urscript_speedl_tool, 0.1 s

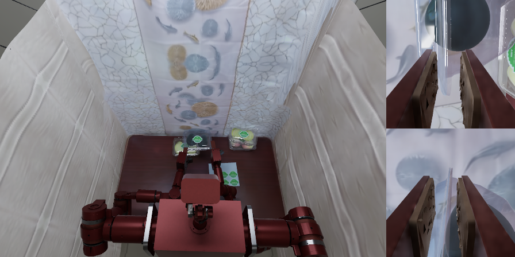R 92 1180 653, -12 -4 99, 1 100 4, 11. L -69 1177 606, 16 21 96, -4 98 -20, 12. Camera 1373, -2 84 54, 100 2 0

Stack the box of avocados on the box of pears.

speedl(in_tool([-0.033, 0.015, 0.022, 0.01, -0.08, -0.02]), a=5) # right
rq_move(229) # right
speedl(in_tool([-0.039, 0.009, 0.002, 0.00, -0.16, -0.02]), a=5) # left
rq_move(229) # left
